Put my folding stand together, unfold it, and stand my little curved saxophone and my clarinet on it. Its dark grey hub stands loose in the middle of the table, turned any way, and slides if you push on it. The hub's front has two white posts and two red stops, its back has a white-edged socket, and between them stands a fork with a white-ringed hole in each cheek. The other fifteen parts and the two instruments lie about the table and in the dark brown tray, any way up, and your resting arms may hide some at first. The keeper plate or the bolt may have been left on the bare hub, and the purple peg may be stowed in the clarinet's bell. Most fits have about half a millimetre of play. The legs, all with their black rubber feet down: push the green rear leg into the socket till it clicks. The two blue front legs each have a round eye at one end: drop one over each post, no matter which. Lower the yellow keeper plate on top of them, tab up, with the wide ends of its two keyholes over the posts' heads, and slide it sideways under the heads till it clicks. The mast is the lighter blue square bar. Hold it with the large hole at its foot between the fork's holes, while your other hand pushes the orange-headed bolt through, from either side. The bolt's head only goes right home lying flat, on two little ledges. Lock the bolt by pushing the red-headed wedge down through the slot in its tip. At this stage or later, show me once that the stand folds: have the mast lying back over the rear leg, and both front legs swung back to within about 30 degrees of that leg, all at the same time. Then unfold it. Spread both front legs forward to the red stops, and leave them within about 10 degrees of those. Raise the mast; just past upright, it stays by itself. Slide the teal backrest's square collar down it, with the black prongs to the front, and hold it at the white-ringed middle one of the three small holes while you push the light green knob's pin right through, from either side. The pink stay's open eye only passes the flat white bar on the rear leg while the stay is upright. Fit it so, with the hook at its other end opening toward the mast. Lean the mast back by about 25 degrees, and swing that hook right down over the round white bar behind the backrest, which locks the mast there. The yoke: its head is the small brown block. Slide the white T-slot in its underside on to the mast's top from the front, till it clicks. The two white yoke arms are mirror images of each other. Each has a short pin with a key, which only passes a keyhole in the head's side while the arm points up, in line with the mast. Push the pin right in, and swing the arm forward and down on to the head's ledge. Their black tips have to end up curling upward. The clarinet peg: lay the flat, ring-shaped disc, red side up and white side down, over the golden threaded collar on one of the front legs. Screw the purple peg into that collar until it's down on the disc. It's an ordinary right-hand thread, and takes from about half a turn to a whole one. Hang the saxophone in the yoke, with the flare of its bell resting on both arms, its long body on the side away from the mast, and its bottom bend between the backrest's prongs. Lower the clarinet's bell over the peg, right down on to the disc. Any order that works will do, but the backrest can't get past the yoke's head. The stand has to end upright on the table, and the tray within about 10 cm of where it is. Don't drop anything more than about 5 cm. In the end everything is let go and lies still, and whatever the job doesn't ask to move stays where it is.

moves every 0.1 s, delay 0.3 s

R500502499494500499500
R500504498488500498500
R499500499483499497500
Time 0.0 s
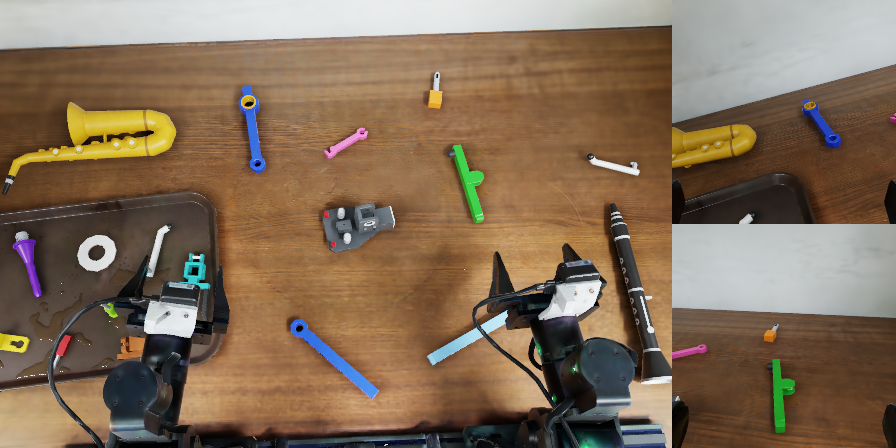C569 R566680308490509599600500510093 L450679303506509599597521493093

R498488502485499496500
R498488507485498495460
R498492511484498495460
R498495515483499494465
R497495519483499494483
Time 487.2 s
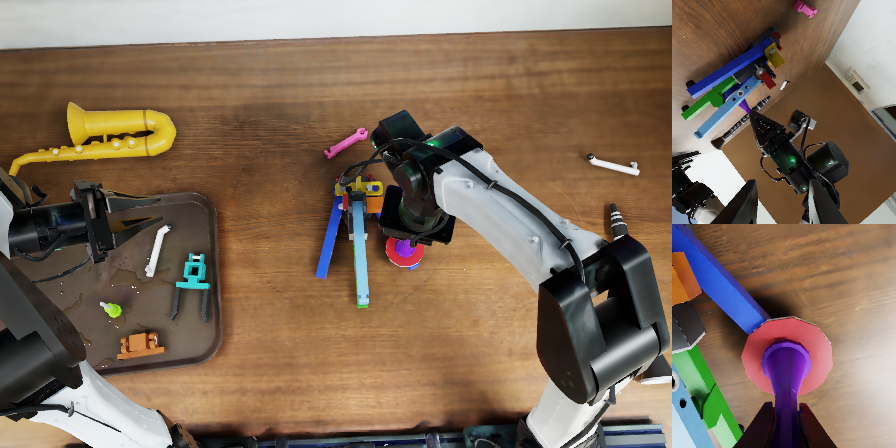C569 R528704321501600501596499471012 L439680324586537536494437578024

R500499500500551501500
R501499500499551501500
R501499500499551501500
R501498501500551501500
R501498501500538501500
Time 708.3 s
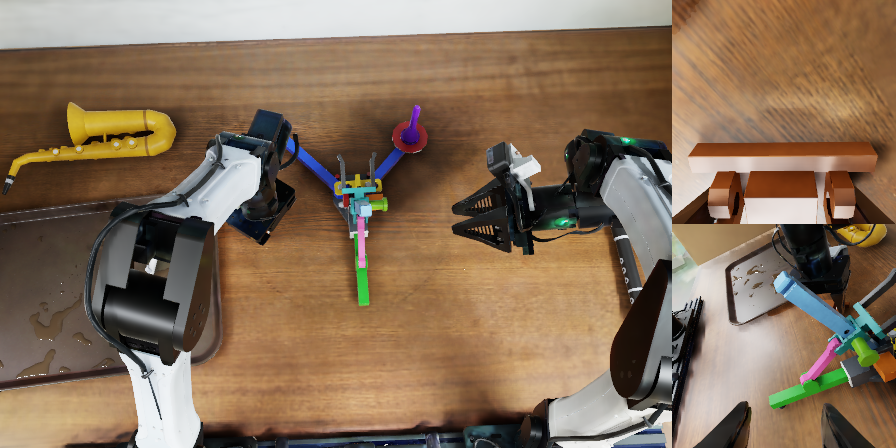C569 R539676317406534503516537592034 L471723333501600501553499585052

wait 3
L499488500
L499476499
L506463500504506501490
L513451505509512502490
L523438511514518502490
L531432510516522503490
L536430508516524503490
L537429505516524504490
L539429504516523504490
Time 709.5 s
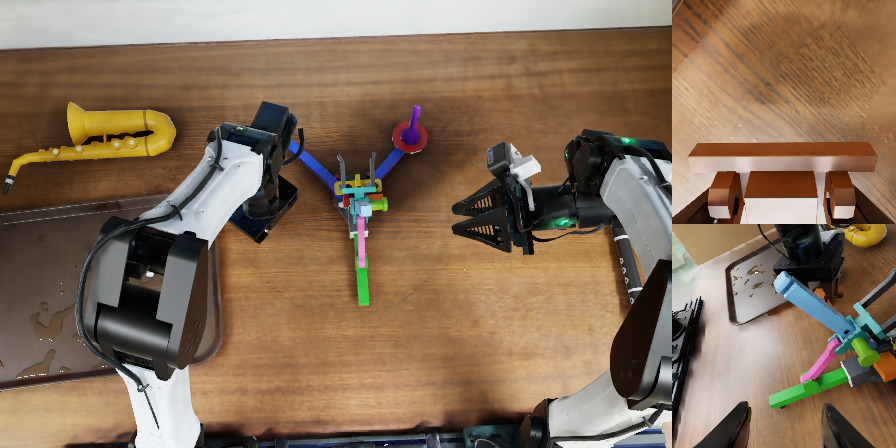C569 R539676317406534503516537592034 L473713331497600502562500579052

L541428503516523504490
L542431502516523504490
L541433501516523503490
L539439498515523503490
L537444497515523504490
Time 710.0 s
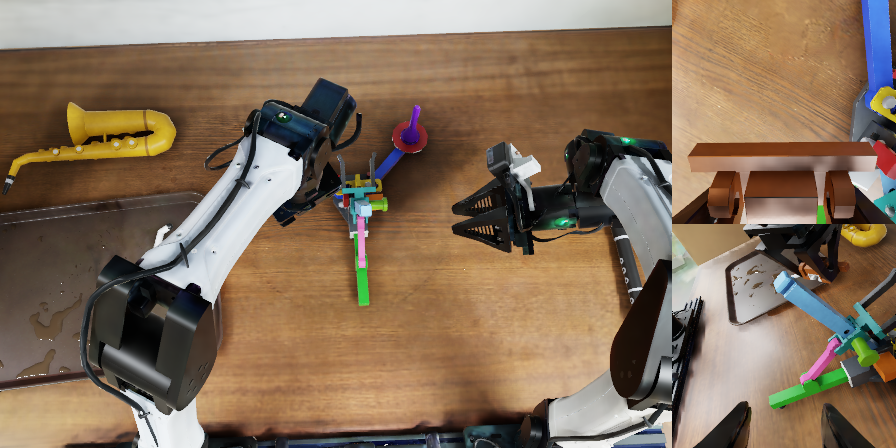C569 R539676317406534503516537592034 L488690331493598518583496556052

L533455495515523504490
L531463494514523504490
L523474492513521504490
L520477493513520503490
L510485491510513502490
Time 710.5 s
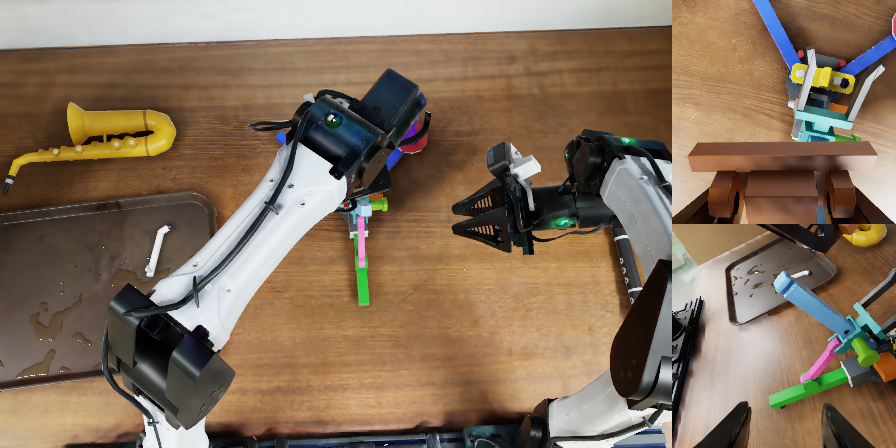C569 R539676317406534503516537592034 L503674330495594533596496528052

L504494490505508502490
L502499491503504501490
L502496492503503499490
L503495491503502498490
L503493491503502498490
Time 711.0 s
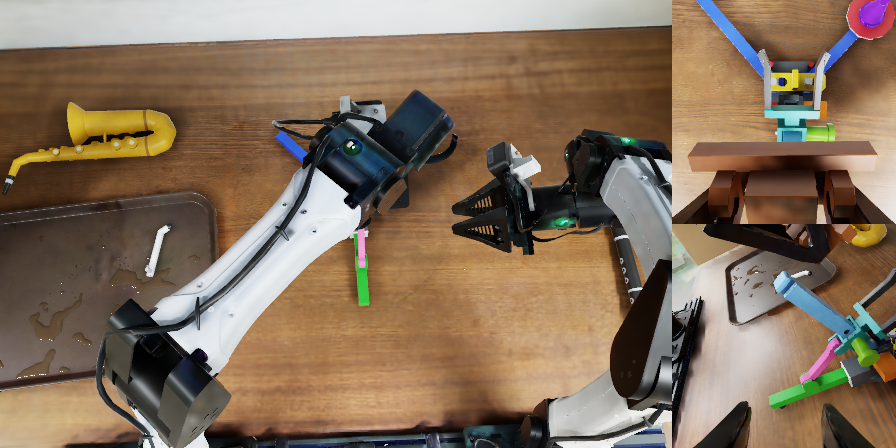C569 R539676317406534503516537592034 L508672329497590543600498510052

L503494491503502498490
L504496491503502498490
L503493492503501498490
L503490493503501498490
L503488494503501497490
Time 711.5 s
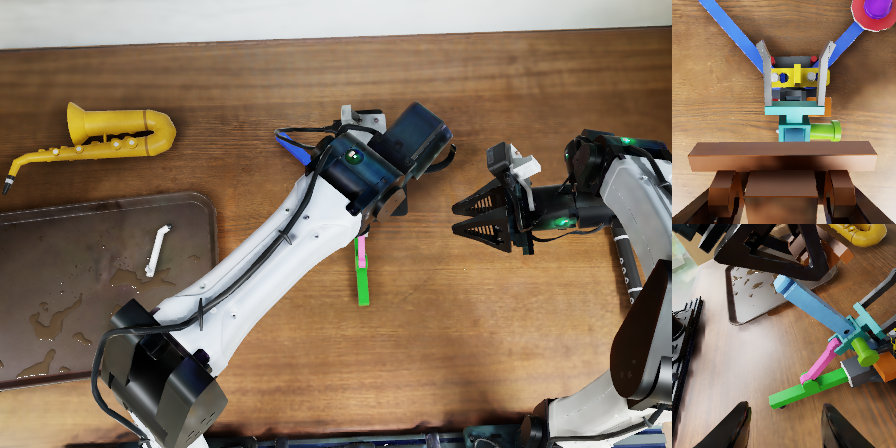C569 R539676317406534503516537592034 L508676328497590543600499509052

L503488494503501497490
L503488494503501497490
L504488494503501497490
L503490495502501498490
L502494497
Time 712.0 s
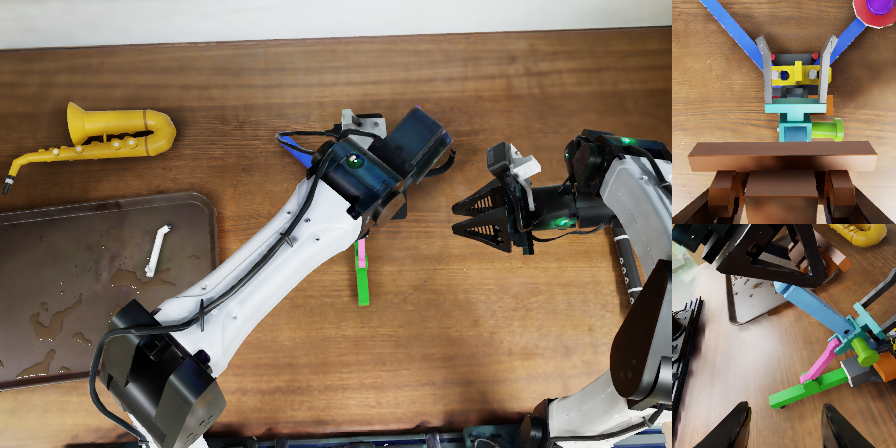C569 R539676317406534503516537592034 L508676328497590543600499508052

hold
hold
hold
L501501499
L502502499
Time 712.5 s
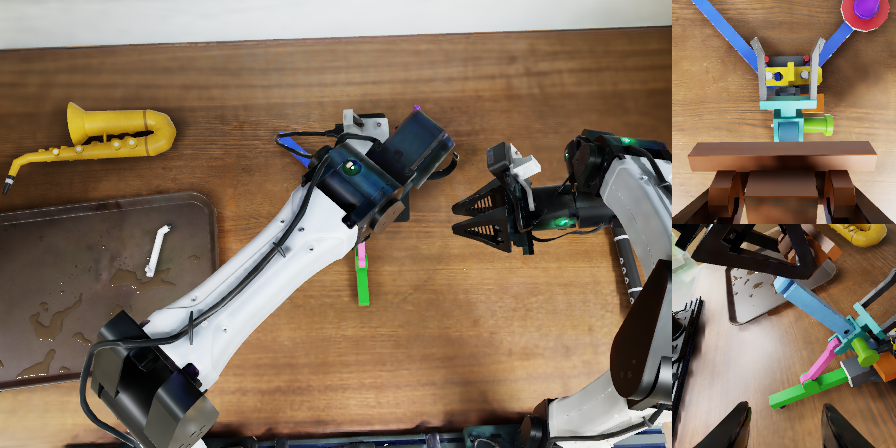C569 R539676317406534503516537592034 L509674326499589545600497507052

L503503499
L503503498499500500490
L502504499
L501504500
L500503500
L500503500
L500504500
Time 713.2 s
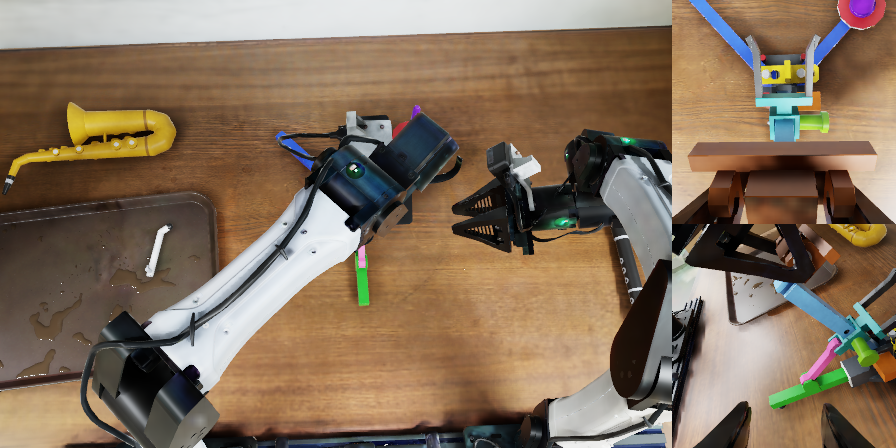C569 R539676317406534503516537592034 L510674326500589546600497507052

L500503500
L500503500
L500503500
L500503500
L500503500
L500503500
L501503500
L501503500
L501505500
L501506500499501501490
L501505500
L501504500
L501503500
L501503500
L501503500
L501502500
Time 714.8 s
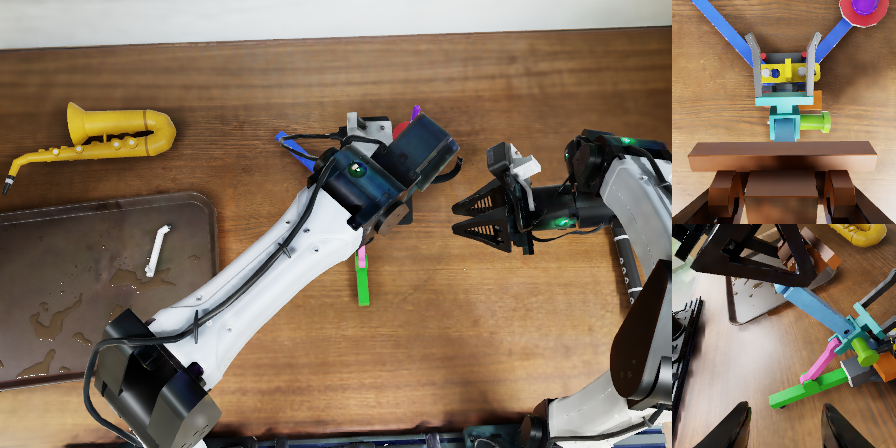C569 R539676317406534503516537592034 L510674326499589545600498507052

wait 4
L501499499
L501499497
L501499496
L501499495500501500490
L501499495
L500498495500501500490
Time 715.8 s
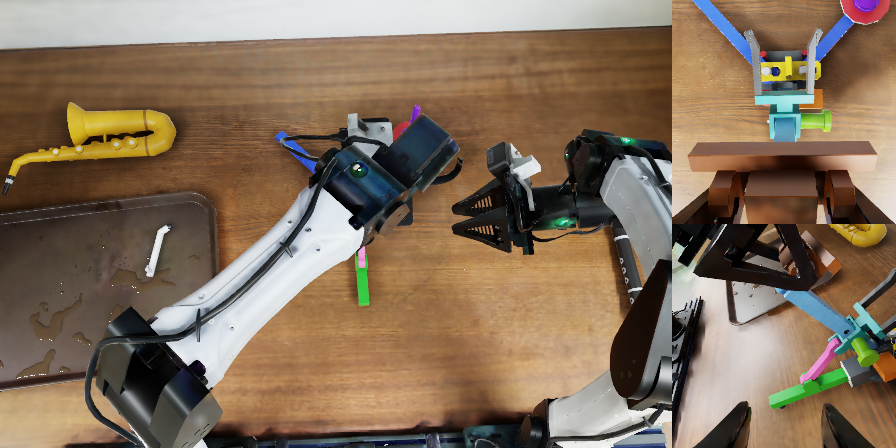C569 R539676317406534503516537592034 L510675326499590544600498507052

L500497494
L500497493500502500490
L500497493
L500496493
L500496493
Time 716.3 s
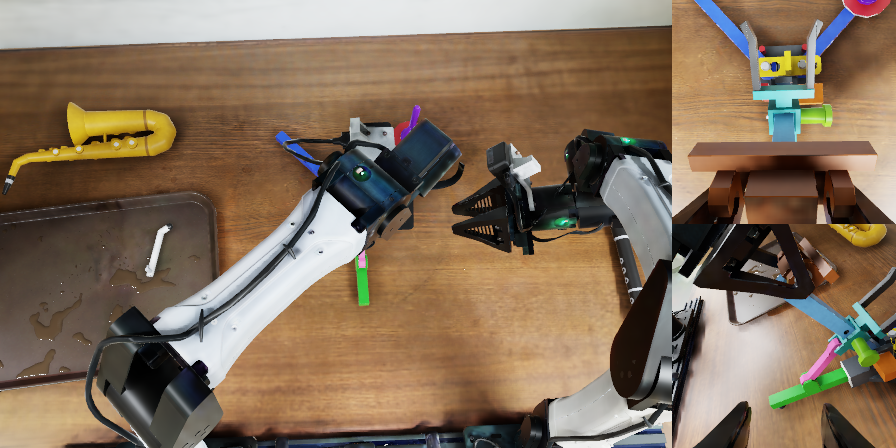C569 R539676317406534503516537592034 L511677325498590544600499506052

L500496493
L500496493
L500496493
L500496494
L501495495
L501496496
